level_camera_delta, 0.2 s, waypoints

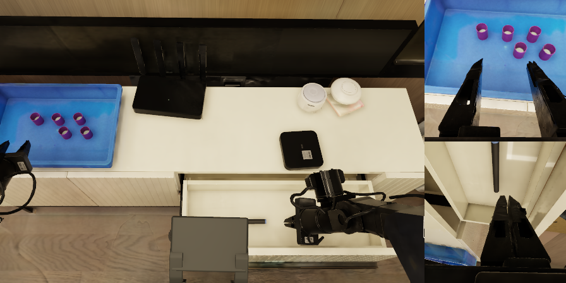R 207 820 175, -36 92 13, -2 13 -99, 0. L -443 690 326, -7 47 88, 100 0 8, 39. Camera 854, 2 90 44, 100 -2 0

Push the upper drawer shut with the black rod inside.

R485488467511500494500 L500500500500500500501
